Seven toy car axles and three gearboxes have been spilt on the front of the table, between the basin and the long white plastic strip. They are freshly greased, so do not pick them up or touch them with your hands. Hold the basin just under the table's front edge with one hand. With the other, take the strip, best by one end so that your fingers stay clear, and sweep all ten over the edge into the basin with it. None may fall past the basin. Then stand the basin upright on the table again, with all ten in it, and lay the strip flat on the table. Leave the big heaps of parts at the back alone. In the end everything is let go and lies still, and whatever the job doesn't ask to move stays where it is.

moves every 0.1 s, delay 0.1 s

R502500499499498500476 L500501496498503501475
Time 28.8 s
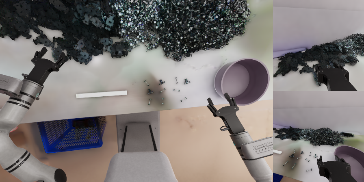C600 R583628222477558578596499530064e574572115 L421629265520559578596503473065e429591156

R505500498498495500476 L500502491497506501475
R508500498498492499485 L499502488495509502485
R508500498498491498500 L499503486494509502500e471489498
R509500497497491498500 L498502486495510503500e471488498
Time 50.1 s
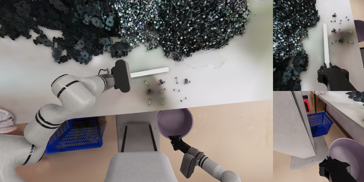C600 R549676151449586509517500599002e572569111 L482653240522597504517500401019e428575198

R487500507 L500502500
R487500507e501500500 L500501500
R487500507e503500500 L501501499
R494500504
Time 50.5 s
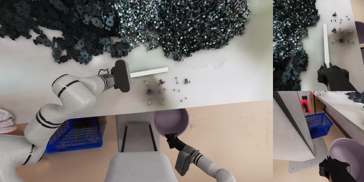C600 R543676154449586509517500598002e570569111 L482653240522597504517500401019e428575198

R493500504 L501502500e499496504
R489500506 Le499496504
R486499508 L498500502
R487500507e501502502 L499501501
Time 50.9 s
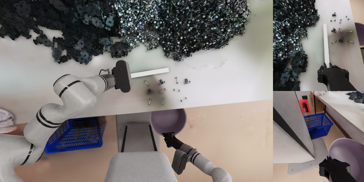C600 R539676156449586509517500599002e569570112 L483654239523597504517500401019e427574198

R487500507e504501502
R490500507
R490500507 L499501500
R490499507
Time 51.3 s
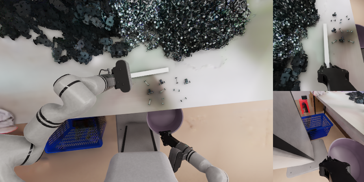C600 R534676158450586509517500599002e569570112 L482654240523597504517500401019e427574198

R490499505e504502502 L499502500
R491500504e506502502
R494501505
R495501505
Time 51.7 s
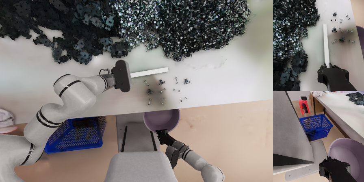C600 R530676160449586509517500599002e569571113 L482655240522597504517500401019e427574198

R492499506
R492499505e506502503
R493500504e509502503
R498501503 L500501500
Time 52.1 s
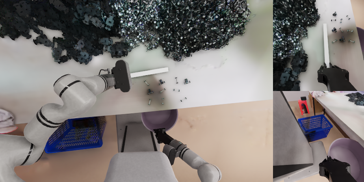C600 R527675162449586509518501598002e569572113 L482655240522597504517500401019e427574198

R498501503
R496500503
R494499504
R495499503e507502503
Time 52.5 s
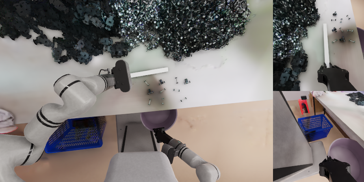C600 R526675163450586509517500599002e570572114 L482655240522597504517500401019e427574198

R496500502e510501503
R500501502
R499501502 L500501500
R496500503
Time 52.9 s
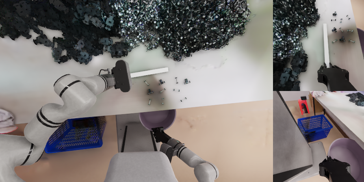C600 R524675163450586509517500599002e572573115 L482655240522597504517500401019e427574198

R495499504
R495499504e506502504
R495500503e508502504
R499501503
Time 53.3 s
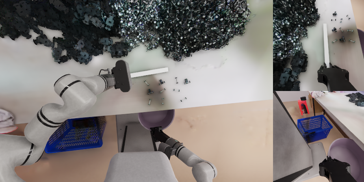C600 R522675164449586509518501598002e572573115 L482655240522597504517500401019e427574198

hold
hold
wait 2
L501500494
L501500487500501501490
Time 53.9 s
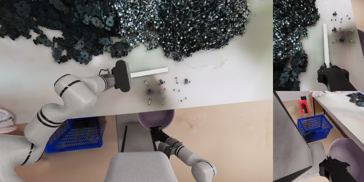C600 R522675165450586509517500599002e573574116 L482655239522597504517500401019e427574198

L502500478499503501490
L502500474499504500490
L502500471500503500490
L501500471500503501490
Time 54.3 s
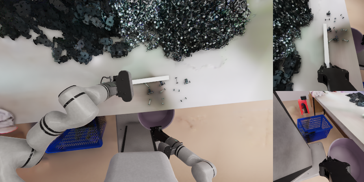C600 R522675165450586509517500599002e573574116 L484655231522597503513500401019e425577194

L501501472499503501490
L501500473500503500490
L501500472500503500490
L501500471499503500490
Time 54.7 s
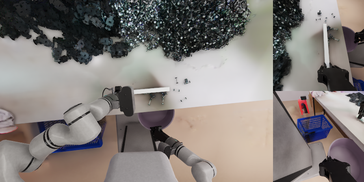C600 R522675165450586509517500599002e573574116 L485655219522598502508500400019e423579189

L501500473500503501490
L502500474500503501490
L502500477
L501499479500502500490
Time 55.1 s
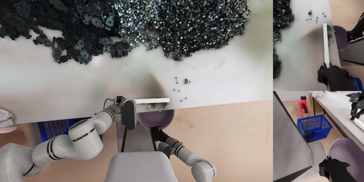C600 R522675165450586509517500599002e573574116 L486655208521598501504500400019e422582184

L501499480
L501500482500502500490
L501500489
L501499491
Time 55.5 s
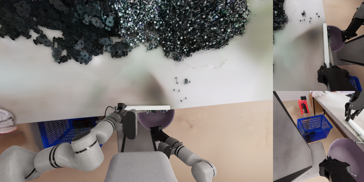C600 R522675165450586509517500599002e573574116 L486656200521598501501500400019e421583181

L501499491500501500490e498498501
L501500490e498498502
L500499494
L500499494500501500490
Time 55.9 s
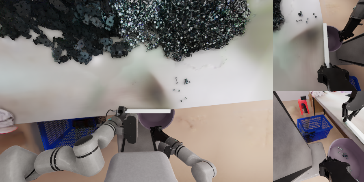C600 R522675165450586509517500599002e573574116 L487656197521598500500500400019e421583180

L499500493
L499500493
L500499494500501501490
L500499497
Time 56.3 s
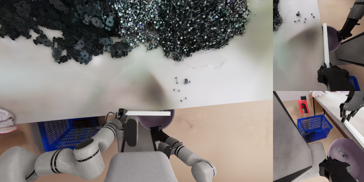C600 R522675165450586509517500599002e573574116 L487656194521598500499500400019e420583179

hold
hold
hold
R501500500 L500494501
R502500500 L500489503
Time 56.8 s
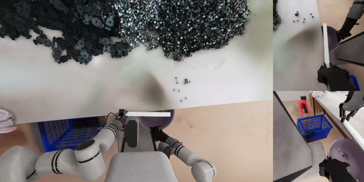C600 R522675165450586509517500599002e573574116 L487655194520598499498500400019e421583180

R504500500 L501487505
R507500499 L501486505
R507501499e512499503 L501486505
R506501499e513499503 L502488505
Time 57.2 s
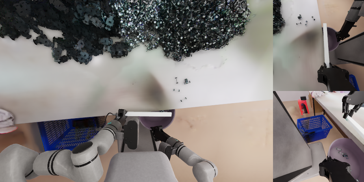C600 R522675165449586509517500598002e574573116 L487650195520598500498500400019e422582182

R507500499 L504493508500499500490
R508500499 L507497510
R508500499 L508499511500498500490
R508501499 L508499511e505495513
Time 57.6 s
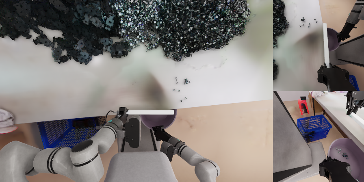C600 R525675166449586509517500598002e578573117 L489647199520598500499500400019e424582185

R508501499 L508499511e504493514
R508500500 L507499513500499500490
R507500499 L507500512
R508500499 L509500511500498499490
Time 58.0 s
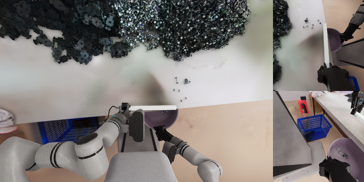C600 R527675166449586509517500598002e580573117 L492647204520598500501500400019e426580190

R508501500 L510499512
R508501500 L509499512e507493513
R507500500 L510499512500499500490e507491514
R508500499 L508500513
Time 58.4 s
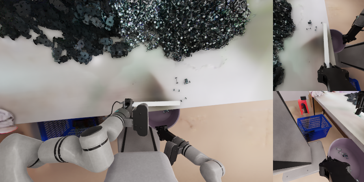C600 R529675166449586509517500598002e581572118 L495647208521598500503500400019e429579194

R506501499 L506500509
R507501499 L507500507500499500490
R508500500 L508500510
R510501500 L509499512500498499490e505491512
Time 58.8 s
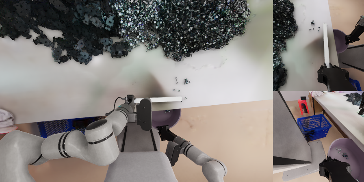C600 R531675166449586509517500599002e583572118 L497647212520598501505500400019e432577197

R509501500 L509499512e504490513
R509500500 L507500514
R509500499 L508500513500498500490
R509501499 L509499512
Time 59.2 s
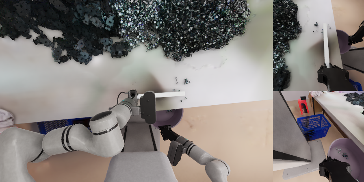C600 R534675167449586509517500599002e585571119 L501647218520598502507500400019e435574201

R507501499 L507499508
R507500500 L507499508e505491509
R508500500 L509500510500499500490e507489511
R509500500 L508499514
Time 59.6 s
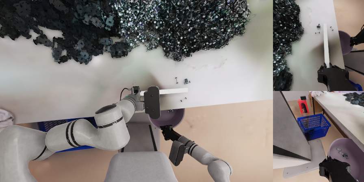C600 R536675167449586509517500598002e587571119 L504647222521598501508500400019e438572204

R509500499 L507500513500498500490
R509501499 L509500512
R509501499 L510499511500499500490
R509500500 L510499511500498500490
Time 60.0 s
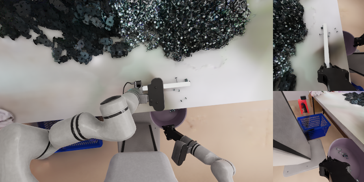C600 R539675167449586509517500599002e589570120 L507647228520598502511500401019e441569207

R507500500 L508499508e505490508
R507500499 L507499508e504488509
R507500499 L507499513501499499490
R509501499 L507500514
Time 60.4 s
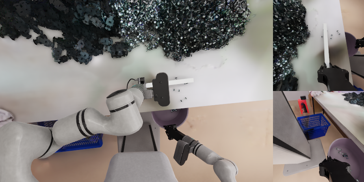C600 R541675167449586509517500598002e590570120 L510647231520598502512500401019e445566210

R509500499 L508500512500498500490
R509500499 L510499511
R508500499 L510499511
R507500499 L509499510500499499490e510489506
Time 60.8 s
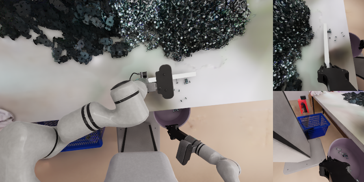C600 R544675168449586509517500598002e591569121 L512647236520598503514500401019e449564211

R508500499 L508501509e510489506
R508501499 L506501511500498500490
R508501500 L505502510
R507500500 L508502506
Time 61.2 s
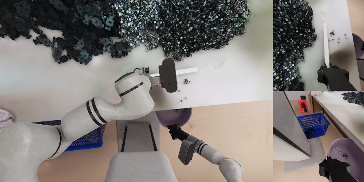C600 R546675168449586509517500598002e593569122 L515648241520598503516500401019e453560213

R508500499 L507502505
R506500498 L504501503
R505500499 L502503501
R504500499 L502505501e502495502
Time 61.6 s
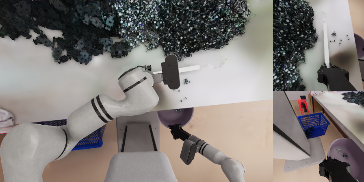C600 R548675168449586509517500598002e594568122 L517649243520598503516500401019e456559213

R505500499 L502506501e502495502
R504500499 L501503503
R504500500 L499504502
R504500499 L500505500
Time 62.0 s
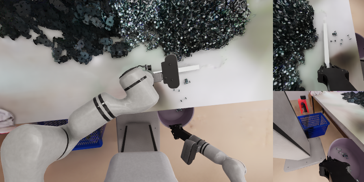C600 R549675168449586509517500598002e594568122 L517651243520598503516500401019e457559213

R504500499 L500505500
R504500499 L500505500
R504500499 L500503500
R503500499 L500503500e501495502
